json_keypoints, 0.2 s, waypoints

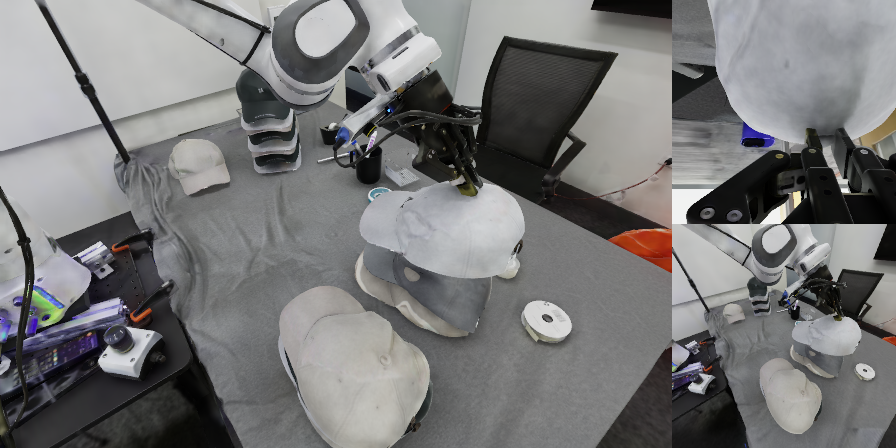R 637 -496 327, 24 -59 -77, 96 27 9, 16. Camera 265 -715 617, 40 63 -67, 81 -58 -6
{"arm": {"points": [608.9, -425.4, 420.1, 619.7, -501.2, 325.9, 654.7, -491.4, 329.0]}}

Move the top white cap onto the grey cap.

{"arm": {"points": [637.3, -424.6, 369.5, 660.0, -499.2, 277.8, 679.3, -493.4, 280.1]}}
